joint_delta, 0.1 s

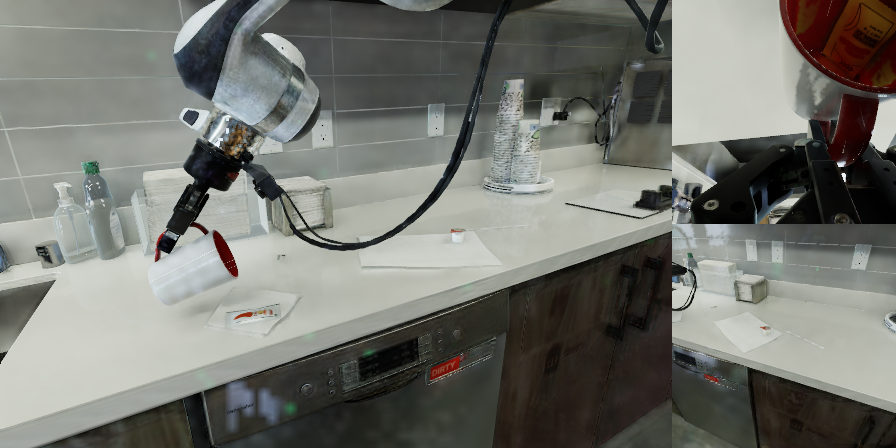R joints 4 32 30 -96 25 146 -73, 625 443 130, 7 60 -80, -99 15 3, 12. Camera 42 398 314, 88 -36 -31, -40 -92 -5

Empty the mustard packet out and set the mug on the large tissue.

R496482509480504513493488
